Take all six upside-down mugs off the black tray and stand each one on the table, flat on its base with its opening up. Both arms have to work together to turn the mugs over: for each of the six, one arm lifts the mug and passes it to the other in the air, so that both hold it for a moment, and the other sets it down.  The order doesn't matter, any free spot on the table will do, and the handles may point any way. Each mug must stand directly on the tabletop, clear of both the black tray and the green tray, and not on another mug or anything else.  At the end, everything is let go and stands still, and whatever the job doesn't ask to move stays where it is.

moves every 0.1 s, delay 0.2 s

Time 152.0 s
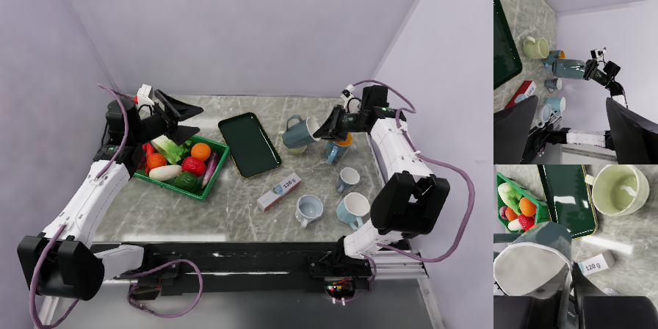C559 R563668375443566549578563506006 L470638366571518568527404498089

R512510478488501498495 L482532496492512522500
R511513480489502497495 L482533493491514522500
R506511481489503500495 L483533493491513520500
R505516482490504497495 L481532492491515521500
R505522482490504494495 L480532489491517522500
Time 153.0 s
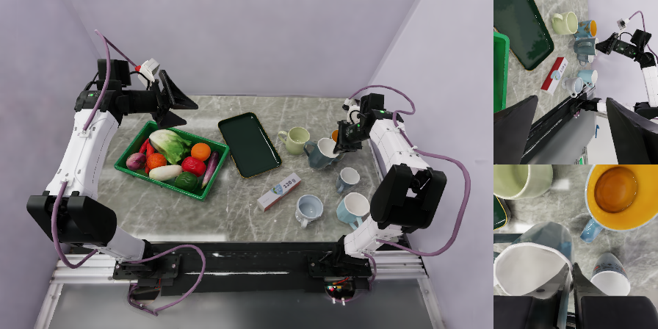C559 R585687372485589542599515505006 L464636370577545545555417489089

R484517485495507498495 L485531474488515517500
R485515486496508502495 L486531474488512515500
R484515485495508504495 L486527478490510514500
R481516484495507508495 L486526482491508512500
R481515485495507510495 L488526483492507510500
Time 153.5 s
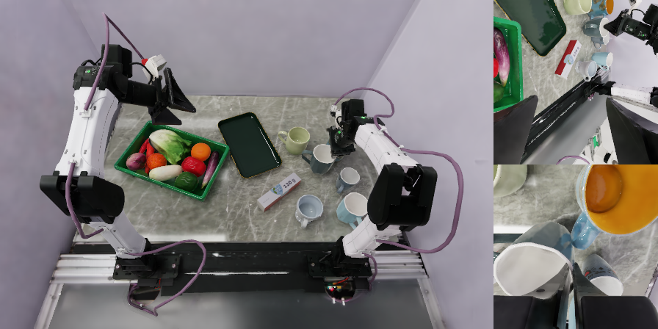C559 R585693372504591541599492506006 L462637369576556533563424483089

R482515484496508512495 L489525484492506509500
R481515484495508512495 L489524485493506509500
R481515484495507513495 L490522486493505508500
R480513484495507513495 L492517487494505506500
R480513484495507513495 L495510487496504504500
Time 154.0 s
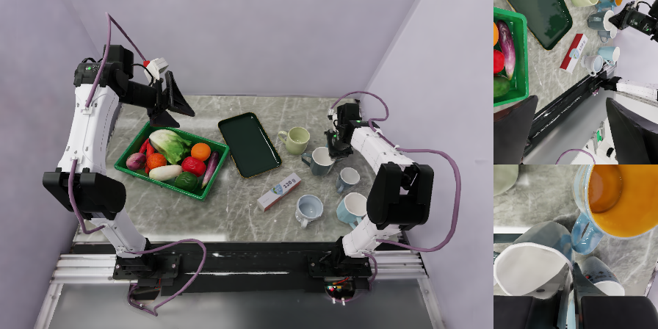C559 R585697372508591541599489506006 L461640367574561529566427484089

R480513484495507513495 L497505488498504502500
R479513484495507514495 L498502491499503501500
R479513483495507514495 L499500494
R479513483494507514495 L500499496
R479512482494507514495 L500498498
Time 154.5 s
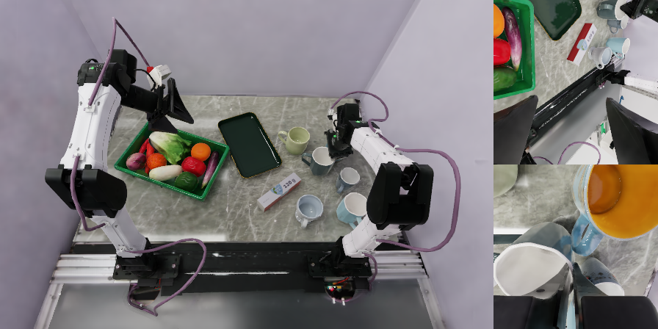C559 R586697373508590543599488506006 L460644364572565523569430483089

R479512482493506514495 L500498500
R479512481493506514495 L500498500
R480512482493506513495 L500498500
R480512482493506513495 L500498500
R480512482493506513495 L501498500
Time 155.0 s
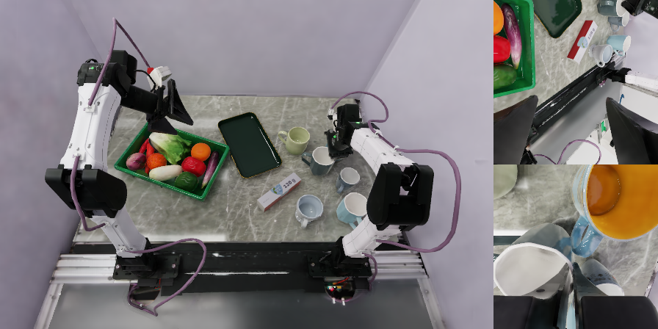C559 R586697373509590543599488506006 L460644364572566522569430484089

R480512482493506513495 L501498500
R480512481493506513495 L501498500
R480512481493506513495 L501498500
R480512482493506513495 L501498500
R480512482492506513495 L501498500
R480512482492506513495 L501498500
R480512482492506513495
